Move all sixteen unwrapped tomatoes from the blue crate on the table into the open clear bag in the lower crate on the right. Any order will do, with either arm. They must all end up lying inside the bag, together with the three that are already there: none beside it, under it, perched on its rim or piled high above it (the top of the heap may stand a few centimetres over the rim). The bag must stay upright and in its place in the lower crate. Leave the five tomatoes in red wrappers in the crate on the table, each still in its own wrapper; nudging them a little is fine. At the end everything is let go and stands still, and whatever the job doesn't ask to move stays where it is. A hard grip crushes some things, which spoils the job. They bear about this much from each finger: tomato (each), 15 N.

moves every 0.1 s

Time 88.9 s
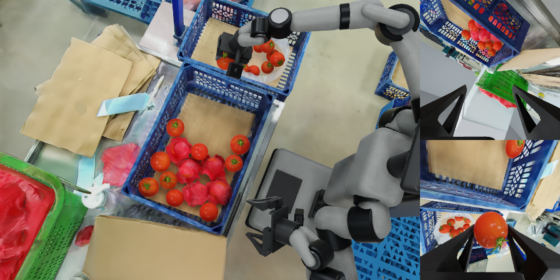C576 R516754383466594498407467516059e619684369 L527724252428563530499543410089e602752186

R529540560495523498500
R527543556496525500500
R526546554497527501500
R527550551497528502500
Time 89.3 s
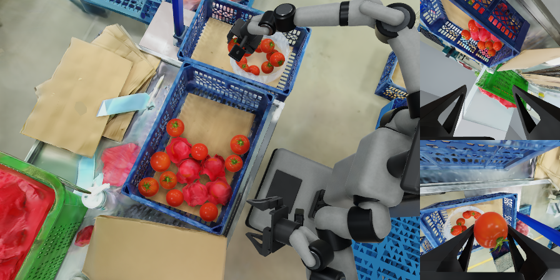C576 R526770404466594505419468549059e621690374 L527724252428563530499543410089e602752186

R527552550497528503500
R526556547497528504500
R526558545497528505500
R521560539497526506500
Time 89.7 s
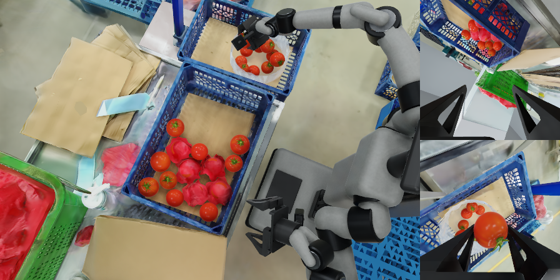C576 R535792422463592514445466577059e619702379 L527724252428563530499543410089e602752186

R519563536497524506500
R513564529498521505500
R506563518497517505500
R496555506497511505500
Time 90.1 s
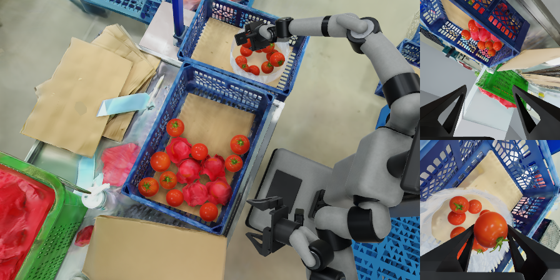C576 R541816434462590522471466589059e614718381 L527724252428563530499543410089e602752186

R494548502498508504500
R494538503499506502500
R493532502499504502500
R493525499e489524494
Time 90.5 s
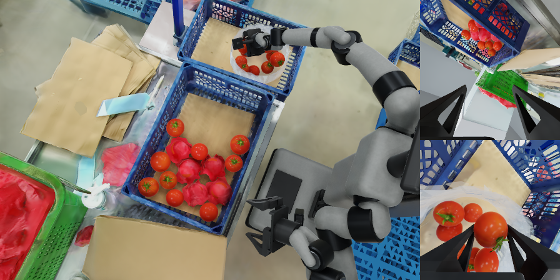C576 R539830437461589525480466592059e608730379 L527724252428563530499543410089e602752186

R495521498500501501500
R498516499
R497512500
R497506499
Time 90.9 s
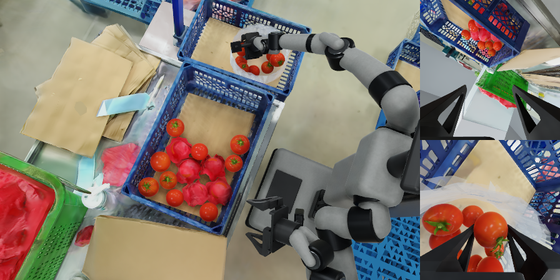C576 R538835437461589525481466592059e605736377 L527724252428563530499543410089e602752186

R498502498
R498500499
hold
R499499499499500500514
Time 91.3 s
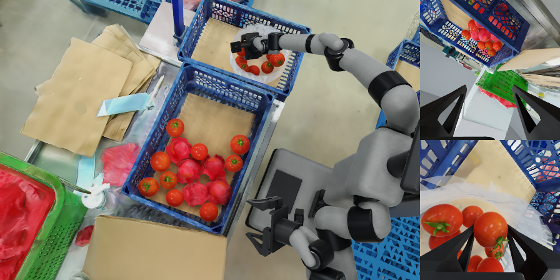C576 R538835437461589525481466592061e605736377 L527724252428563530499543410089e602752186

R499498498499500501514
R500491499500499500510
R501484499
R506462502502496500500
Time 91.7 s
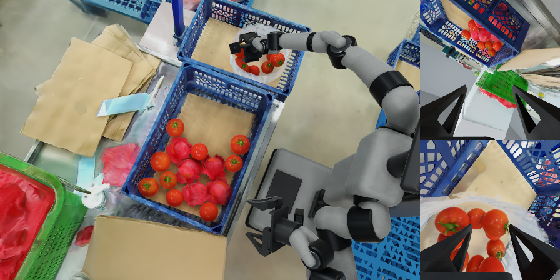C576 R537832433460589522477467592073e608731378 L527724252428563530499543410089e602752186

R510446503503494500500
R511429504504490500500
R511422503504487499500
R510422495504484499500
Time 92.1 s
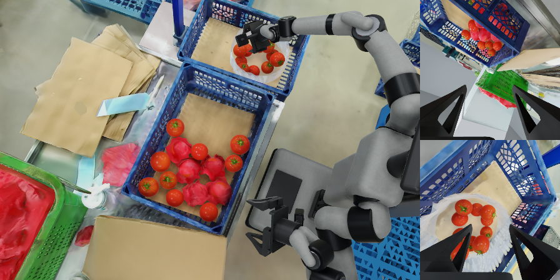C576 R540806431457589518462465586073e620712382 L527724252428563530499543410089e602752186

R506424489505481499500
R499430475505478499500
R494434468505476499500
R488444456505474499500
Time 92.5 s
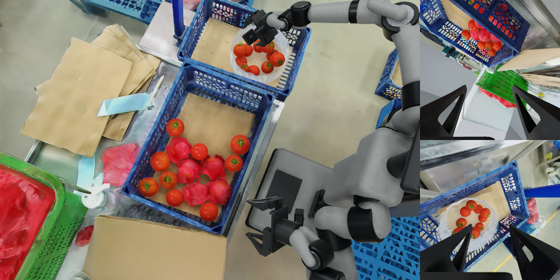C576 R539780419455589509437461567073e631696379 L527724252428563530499543410089e602752186

R485450450506474498500
R482459443506473498500
R479463442506472498500
R477467441507472497500
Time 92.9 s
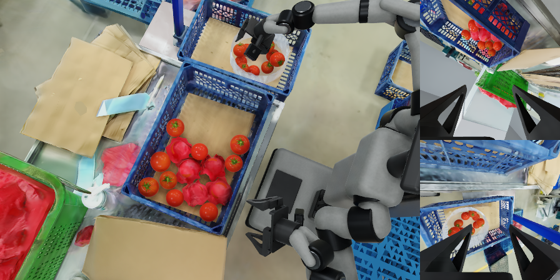C576 R531764398456590499416459535073e633687375 L527724252428563530499543410089e602752186

R475470438507472497500
R473471435506472497500
R472472435506473497500
R471479433506474497500
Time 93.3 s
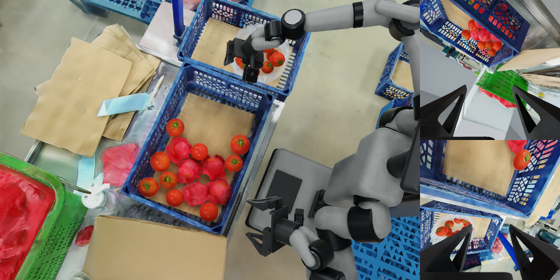C576 R521753372462592490408461498073e626683371 L527724252428563530499543410089e602752186

R471488432506476497500
R473500431506478497500
R475506432505480497500
R476514431504482497500e460511489
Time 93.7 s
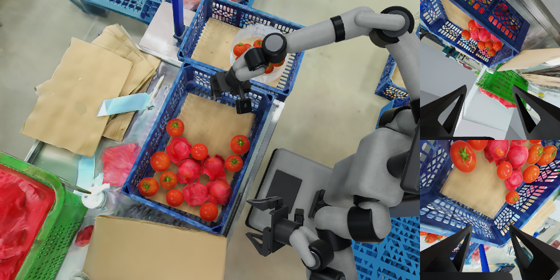C576 R510752345468594487412465467073e613683365 L527724252428563530499543410089e602752186

R476520432504485497500e457515486
R478533435503489497500
R478538438502492497500
R479544452500496499500
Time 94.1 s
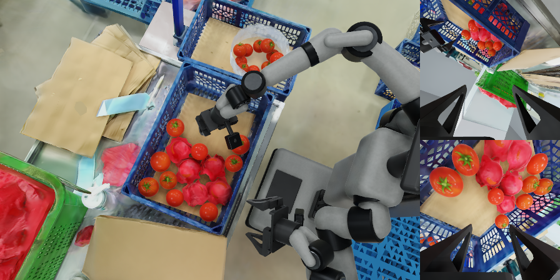C576 R502764321473595487417470453073e597690359 L527724252428563530499543410089e602752186

R481547464
R487542480
R492534493
R495518499
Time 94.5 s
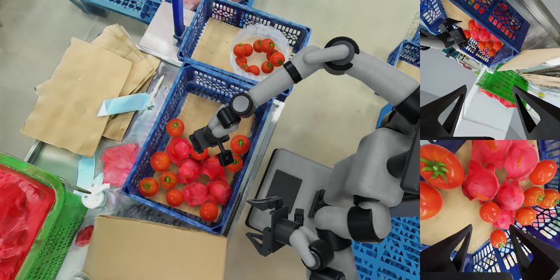C576 R497777313473595485417470453073e588698355 L527724252428563530499543410089e602752186

R497507501
R499502501
hold
R499501502
hold
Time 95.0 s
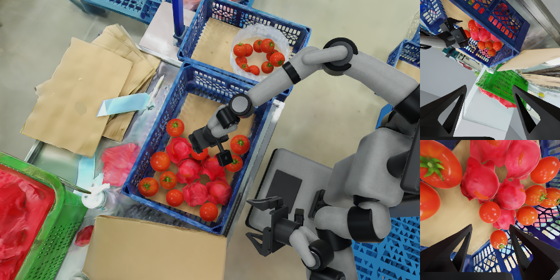C576 R496778313473595486417469453073e587700355 L527724252428563530499543410089e602752186

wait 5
R498509498
R496517496
R496524494
R496525493
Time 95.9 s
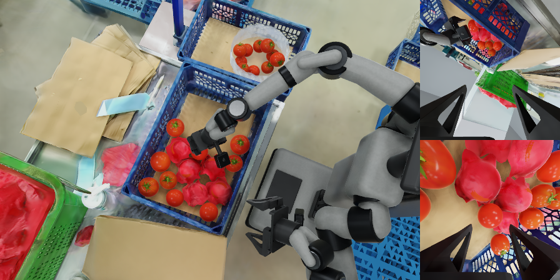C576 R494784313472595486417469454073e585703354 L527724252428563530499543410089e602752186

R495521494
R496519495
R497517495
R497517495
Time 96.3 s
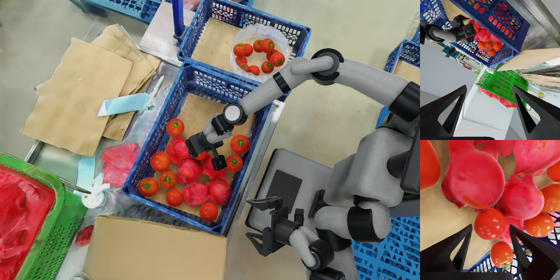C576 R492791312472595487417469454073e582708352 L527724252428563530499543410089e602752186

R499511496
R501505496
R501500497
R501500498
R501500498
R501500498
hold
R500500499500500500495
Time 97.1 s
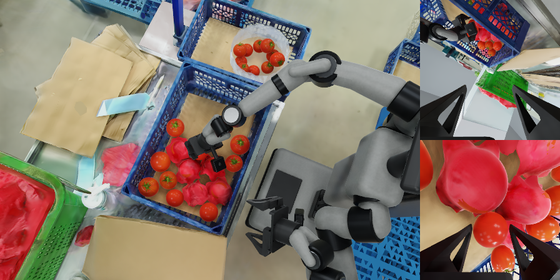C576 R492793312473595486417469454072e581709351 L527724252428563530499543410089e602752186

R500500499500500500495
R500500499500500500495
R500500499500500500495
R500500500500500500495
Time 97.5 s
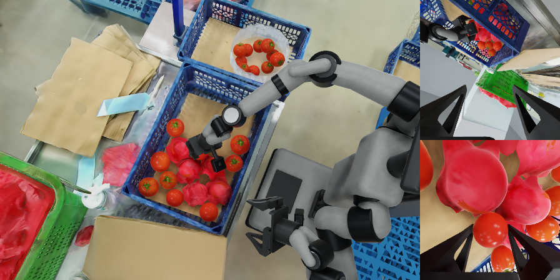C576 R492793311473595486417469454064e581709351 L527724252428563530499543410089e602752186

R500500500500500500495
R500500500500500500495
R500500500500500500495
R500500500500500500495
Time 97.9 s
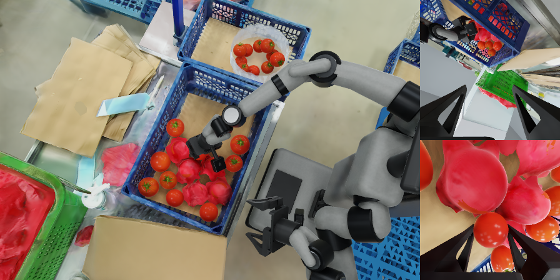C576 R492793311473595486417469454061e581709351 L527724252428563530499543410089e602752186

R500500500500500500508
hold
R503490501
R505481503
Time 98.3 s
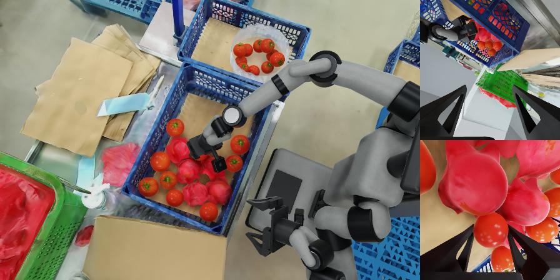C576 R493792310473595485417469453061e582708352 L527724252428563530499543410089e602752186

R509464506500501500500
R511451514
R515440523501503502500
R518436528500504502500
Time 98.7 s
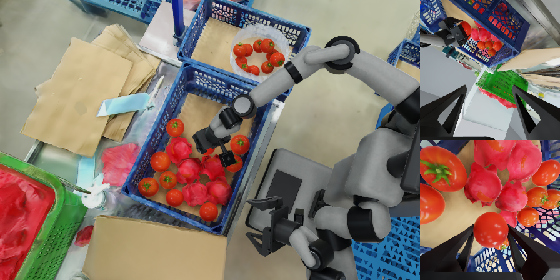C576 R500775314473595485417469454061e590697356 L527724252428563530499543410089e602752186

R521442537500505502500
R523450542500504502500
R521465537500503501500
R517475531500503500500
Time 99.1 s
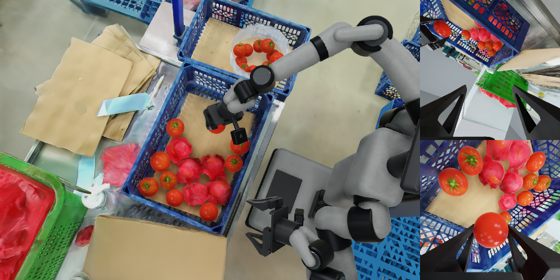C576 R507758328470594486415467459061e604686363 L527724252428563530499543410089e602752186

R509488517
R504495505
hold
R502499499
R501499499
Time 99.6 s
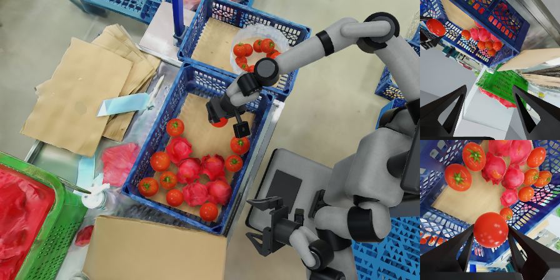C576 R509757331470594486415467460061e607685364 L527724252428563530499543410089e602752186

R501499499
hold
hold
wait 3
R505494508
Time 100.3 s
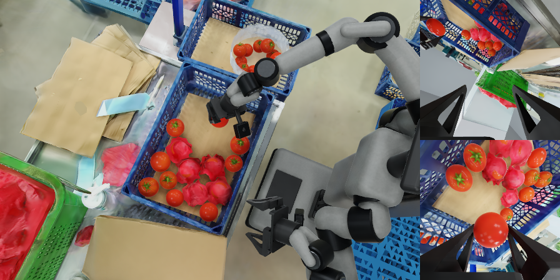C576 R509756330471595486415468459061e608685364 L527724252428563530499543410089e602752186

R510489516
R519484535
R526483549
R532486563499504499500
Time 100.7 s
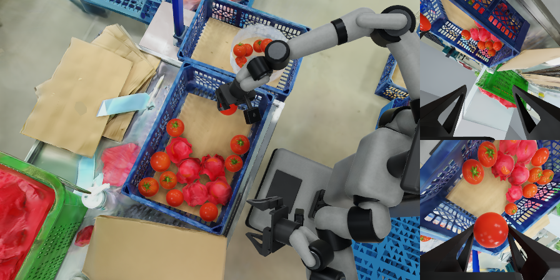C576 R518751342471595485415468458061e617682367 L527724252428563530499543410089e602752186

R535489567498505499500
R536498567498505498500
R536505569498506498500
R534519566497507497500
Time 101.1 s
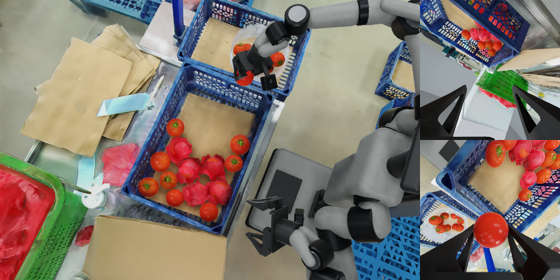C576 R531749366472595483413468463061e630683372 L527724252428563530499543410089e602752186

R535533562496508496500
R531545557496510496500
R527548553496511497500
R524550550495512497500
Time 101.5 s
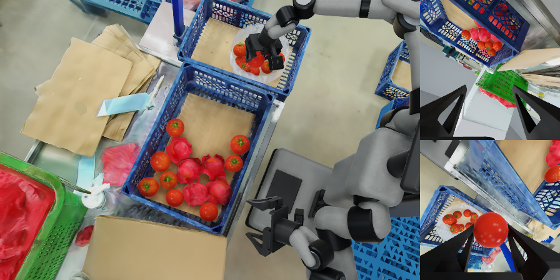C576 R542765388475595482407471476061e634690376 L527724252428563530499543410089e602752186

R523552550495513496500
R520557547495514496500
R517560543496514497500
R510564532496513498500
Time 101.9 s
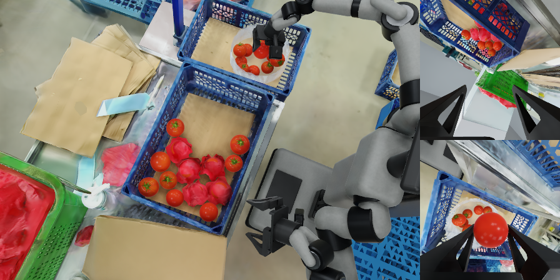C576 R550787408476595481403475497061e629700381 L527724252428563530499543410089e602752186

R506568523495513498500
R501567511495511498500
R499563505497510498500
R496554499498507499500
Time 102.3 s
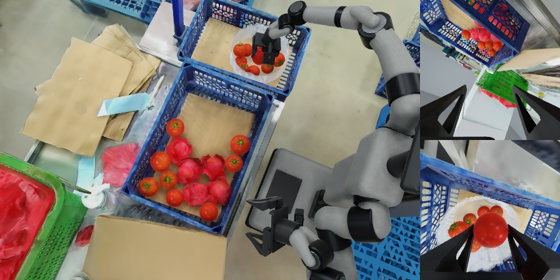C576 R552812413476595479403479512061e621714383 L527724252428563530499543410089e602752186

R495547497498505500500
R494539498499504500500
R496535498499504500500
R496530497
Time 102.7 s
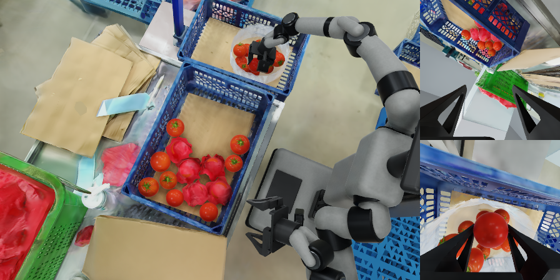C576 R549825412475595479404479517061e615724382 L527724252428563530499543410089e602752186

R497526498
R498522498
R498518497
R498511497
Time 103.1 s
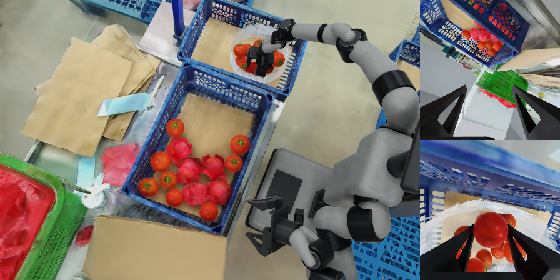C576 R549833411476595479404479518061e612730381 L527724252428563530499543410089e602752186

R498505499
hold
R499499502
hold
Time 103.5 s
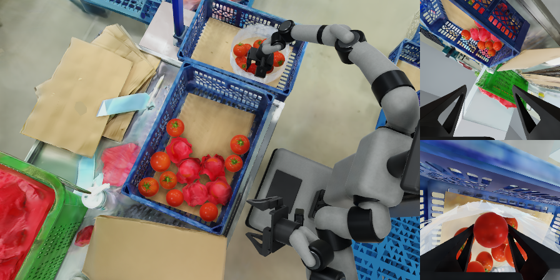C576 R549834411476595479404479518061e612731381 L527724252428563530499543410089e602752186

hold
hold
hold
hold
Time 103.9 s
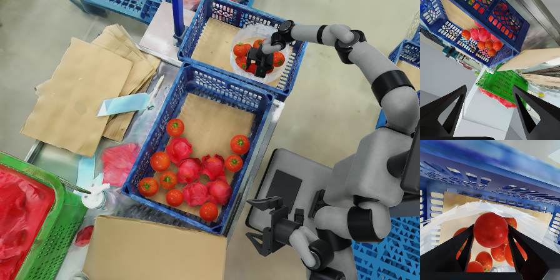C576 R549834411475595479404479518061e612731381 L527724252428563530499543410089e602752186

R500500501500500500520
R500499501500500500520
R501489501501499500513
R503479502
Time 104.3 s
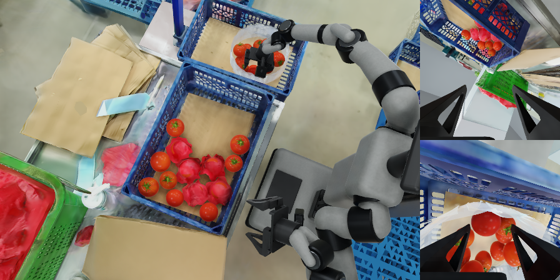C576 R549832410475595479404479517080e613729381 L527724252428563530499543410089e602752186

R505458506502497500500
R508443511503496500500
R507430511505494501500
R505425509506492502500
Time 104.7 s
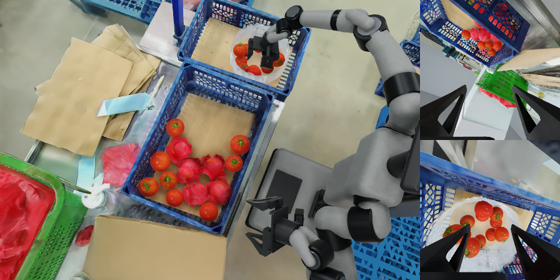C576 R550810412475595481403477508080e621714383 L527724252428563530499543410089e602752186

R499425498507489502500
R494427490507487503500
R484434477508486503500
R476440469509486503500
